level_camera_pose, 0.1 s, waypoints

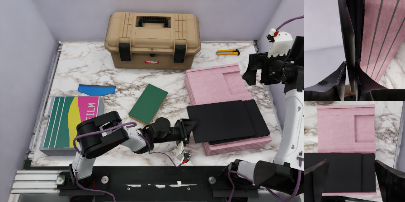R 369 627 459, -12 65 75, 99 0 16, 84. L 178 844 361, 97 18 15, -18 98 -2, 13. Camera 960, 0 87 49, 100 0 0
R592657365488565575599500516084 L545711340597518515482598498013

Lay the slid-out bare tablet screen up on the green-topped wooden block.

R592657365488565575599501515084 L544703340599509514491600499000
